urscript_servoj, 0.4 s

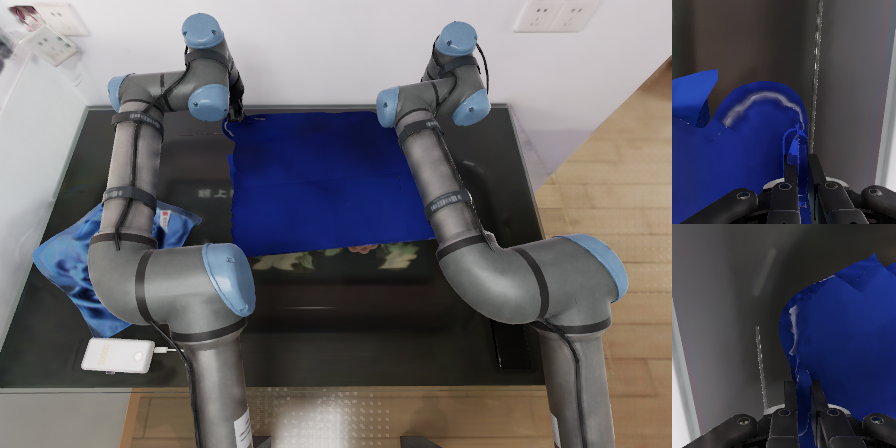R joints -78 -150 -31 -79 89 106, 912 -243 125, 17 2 -99, -98 8 -17, 10. L joints -84 -150 -28 -81 90 -88, 920 259 145, 19 2 -98, 98 5 19, 9. Camera 229 -2 920, 42 0 -91, -1 -100 0
servoj([-1.3558, -2.6169, -0.5359, -1.3863, 1.5550, 1.8452]) # right
rq_move(225) # right
servoj([-1.4731, -2.6249, -0.4872, -1.4177, 1.5702, -1.5436]) # left
rq_move(229) # left

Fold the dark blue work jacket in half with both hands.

servoj([-1.3580, -2.6632, -0.5056, -1.3714, 1.5541, 1.8448]) # right
rq_move(254) # right
servoj([-1.4714, -2.6623, -0.4880, -1.3679, 1.5708, -1.5412]) # left
rq_move(254) # left
